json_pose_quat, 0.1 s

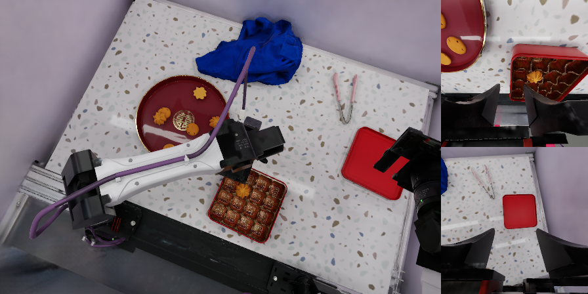R 362 -348 262, 75 -24 -61, -19 -97 15, 89. L 228 9 106, 10 2 -99, -1 -100 -2, 50. Camera 153 0 757, 20 8 -98, 35 -94 0
{"right": {"position": [0.362, -0.348, 0.262], "rotation": [0.107, 0.897, -0.054, 0.426], "gripper": 0.089}, "left": {"position": [0.228, 0.009, 0.106], "rotation": [0.012, -0.999, 0.007, -0.049], "gripper": 0.050}}

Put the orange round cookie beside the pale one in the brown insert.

{"left": {"position": [0.246, 0.076, 0.118], "rotation": [0.004, -0.998, 0.011, -0.055], "gripper": 0.057}}
